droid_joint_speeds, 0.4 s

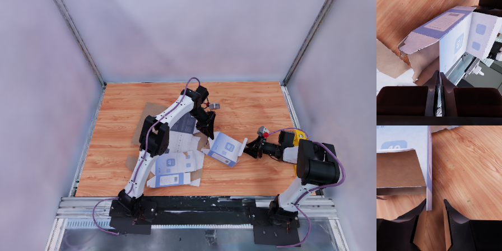R joints -10 102 32 19 -70 -40, 316 -211 24, 37 89 -28, 89 -42 -15, 26. L joints -30 139 127 -71 46 -9, 333 -36 100, -30 -66 -69, -28 -63 72, 2. Camera -146 34 953, 53 5 -85, 6 -100 -2

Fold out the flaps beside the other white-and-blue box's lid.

[-0.02, 0.05, 0.32, -1.69, -0.10, -1.51, 0.70, 0.00, -0.01, -0.03, 0.02, -0.01, -0.01, 1.00]
